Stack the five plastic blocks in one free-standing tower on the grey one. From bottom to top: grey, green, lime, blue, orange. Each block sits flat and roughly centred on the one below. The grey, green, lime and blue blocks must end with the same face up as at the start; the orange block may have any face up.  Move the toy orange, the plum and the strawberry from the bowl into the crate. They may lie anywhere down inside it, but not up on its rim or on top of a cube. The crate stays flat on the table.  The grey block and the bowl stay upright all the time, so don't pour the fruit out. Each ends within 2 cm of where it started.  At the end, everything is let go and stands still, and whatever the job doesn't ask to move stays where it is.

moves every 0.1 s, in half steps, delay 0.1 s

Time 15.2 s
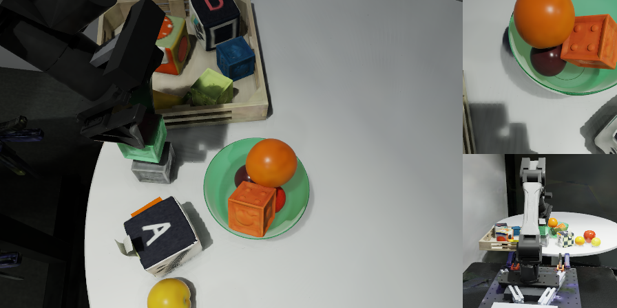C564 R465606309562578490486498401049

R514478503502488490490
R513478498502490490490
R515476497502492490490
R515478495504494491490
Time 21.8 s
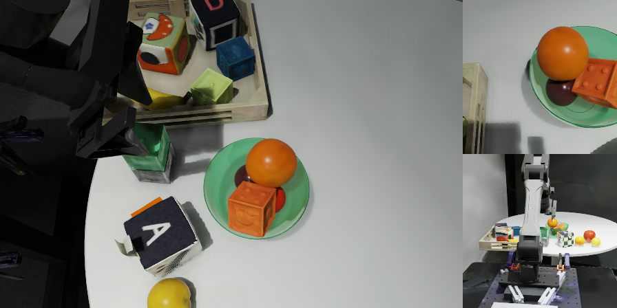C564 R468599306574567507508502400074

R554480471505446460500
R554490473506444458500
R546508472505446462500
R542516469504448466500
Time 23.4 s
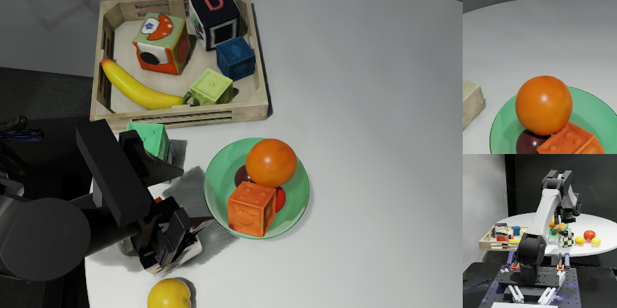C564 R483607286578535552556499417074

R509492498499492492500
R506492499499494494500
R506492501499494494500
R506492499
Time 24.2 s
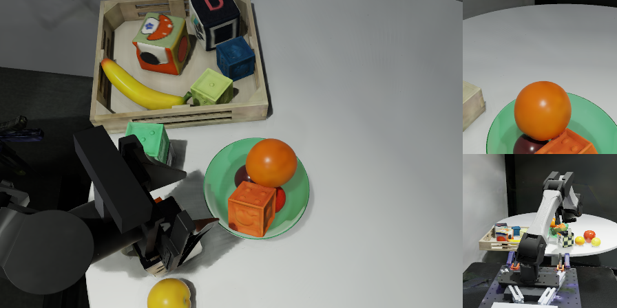C564 R485606285577532555559497419074

hold
hold
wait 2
R523506517502504502500
R546510535501506504500
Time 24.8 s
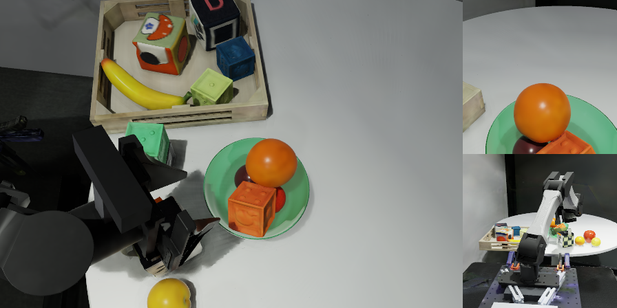C564 R485606285577532555559496419074

R550514538503506507500
R553520553502504509500
R553528557504504511500
R552532550504506513500
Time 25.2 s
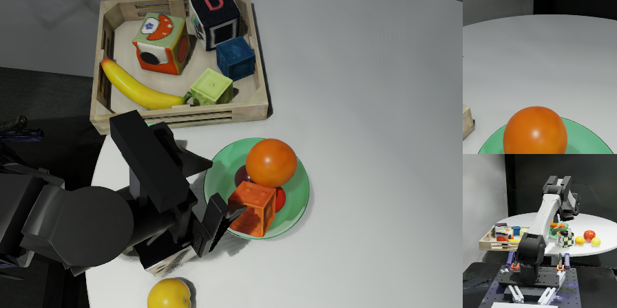C564 R495606290578529555559493420074

R537536539503508515500
R527538531503508515500
R520536524504506513500
R519534520502506513500
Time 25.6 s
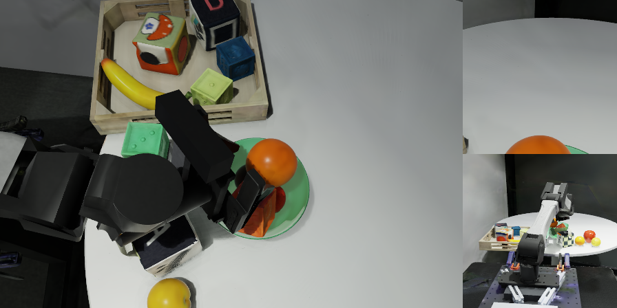C564 R503608297578529555559493420074

R513532517502506513500
R509530518502506513500
R507526520502504511500
R507526520502504511500
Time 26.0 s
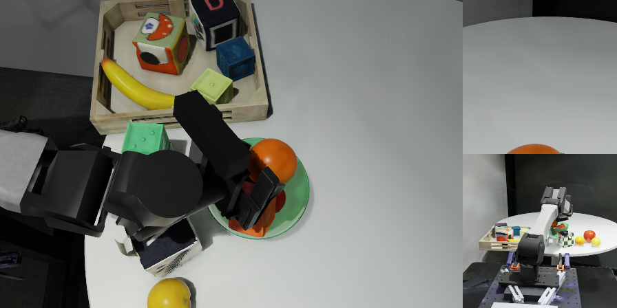C564 R506610298578529555559493420074

R507526518502504511500
R507526518504504511500
R501524516504504511500
R495524513504504513500
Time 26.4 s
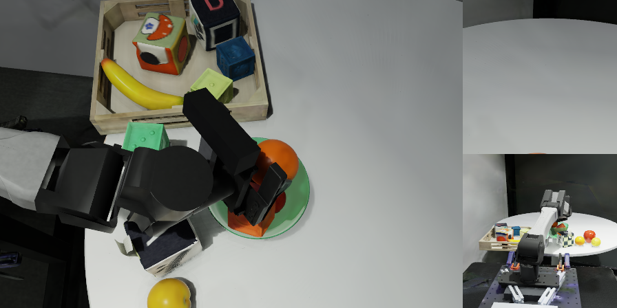C564 R509611300578528555559492420074

R492522511502504513500
R494520509502504513500
R494518509502506511500
R494518509502504511500
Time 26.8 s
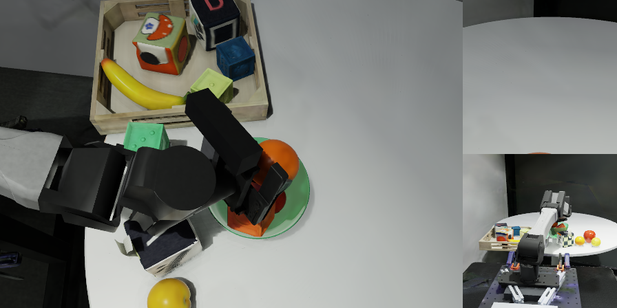C564 R509612300578529555559493420074

R494518509502504509500
R493516507501502508500
R495512503
R494510499
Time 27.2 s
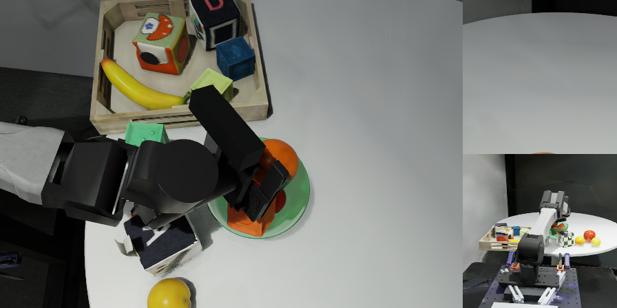C564 R509613301578531554558495419074

R496506499
R498504500
hold
hold
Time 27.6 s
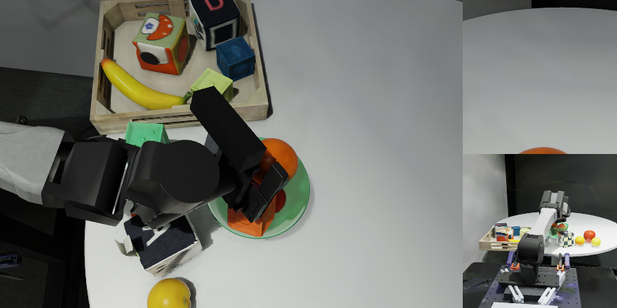C564 R508614301578532554558496418074

R500502500500500500460
R500502500500500500460
R500500500500500500460
R500500500500500498460
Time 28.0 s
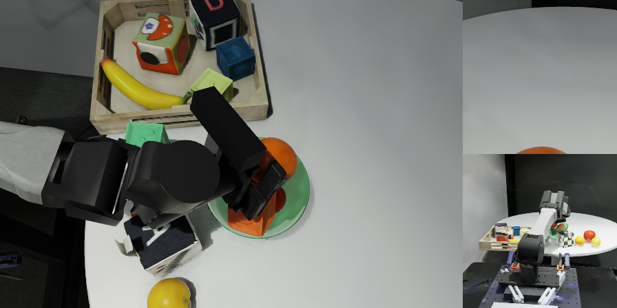C564 R508614301578532554558496418065

R500500500500500498460
R500500500500500498460
hold
hold
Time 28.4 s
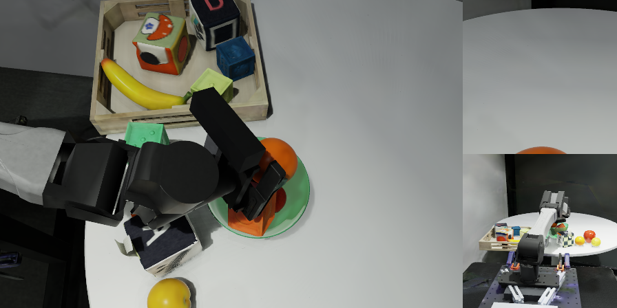C564 R508614301578531554558495418064

hold
hold
hold
hold
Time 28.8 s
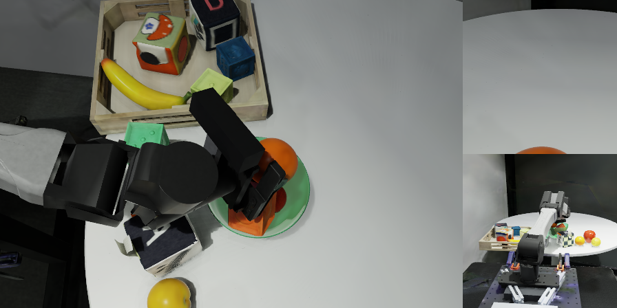C564 R508614301578531554558495418064

R500476500500500498490
R504454499501500496490
R504446499499500494490
R506438499499498492490
R507414493498500487490
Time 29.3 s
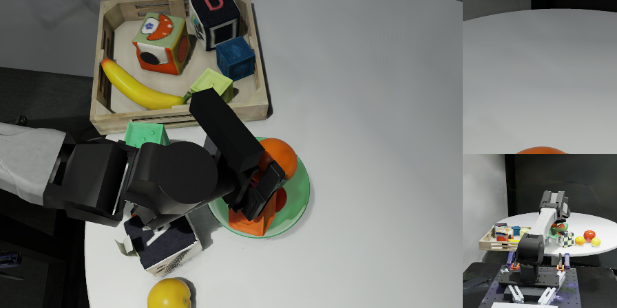C564 R508614301578531554558496418064

R510388488497502483490
R509356494497510485490
R512326500495518485490
R514342499495518485490
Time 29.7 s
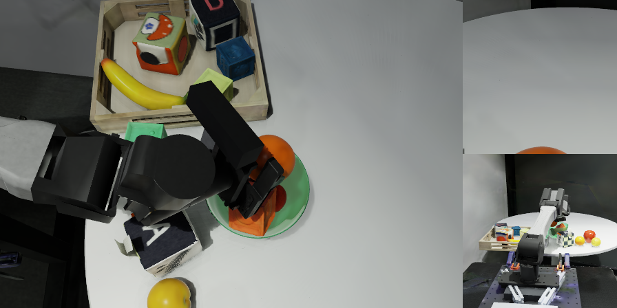C564 R507610301579533552556497417064

R496362520494522489490
R474396540496528499490
R467428545497528504490
R470436551498526502490
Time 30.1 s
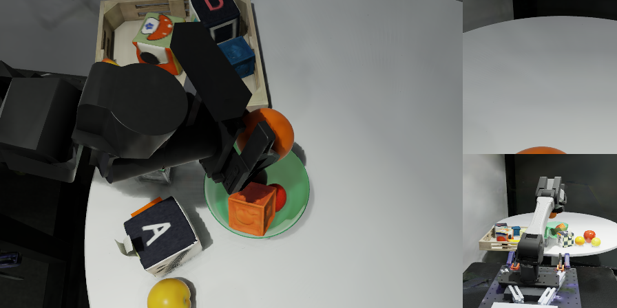C564 R503597304582537543547497412064

R471440547498526502490
R465444544498528502490
R481436527499524496490
R478440532498522498490
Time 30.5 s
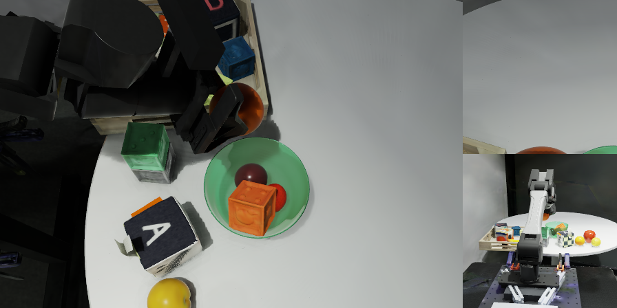C564 R495599315582546535539500408064

R475444536498520500490
R461456546499522504490
R471454535500518502490
R468454541500518502490
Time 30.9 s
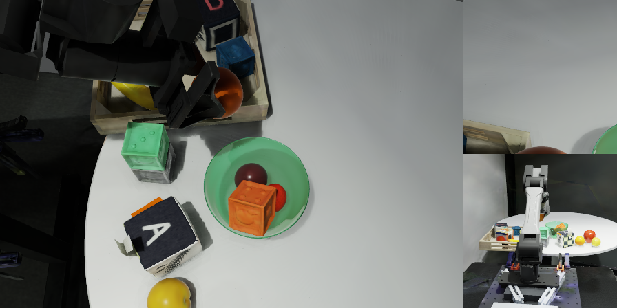C564 R488600323580553528532502405064

R466454542499520504490
R457456547499522506490
R469452537500520502490
R466452542499520504490
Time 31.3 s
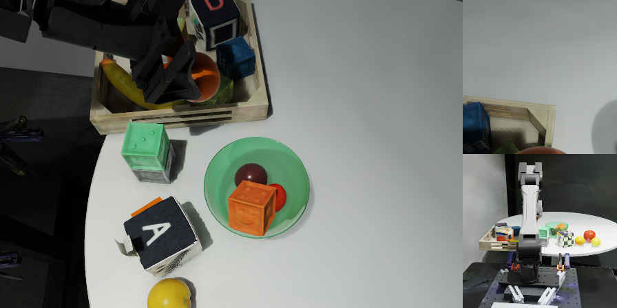C564 R480602331577560522525503403064

R461456544499520506490
R452458548499522508490
R462456538499520504490
R460462541501520504490
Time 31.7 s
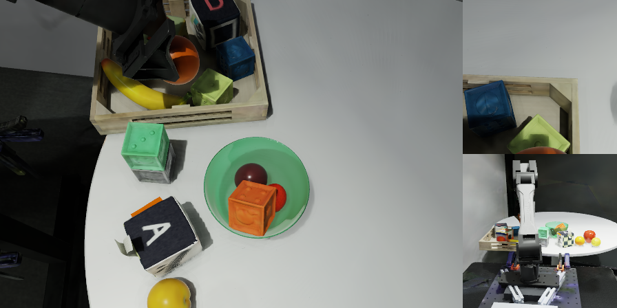C564 R472602340573567515517503402064

R460468541501520506490
R453472546498522510490
R468468533499518506490
R469458545500516502490
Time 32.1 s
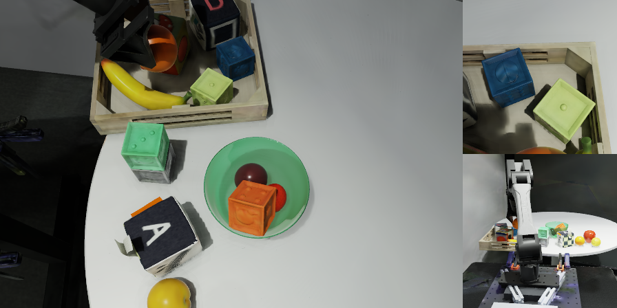C564 R462605348566574508510502401064

R476450554502518500490
R472448564502520500490
R484452554505516497490
R476472554502516502490
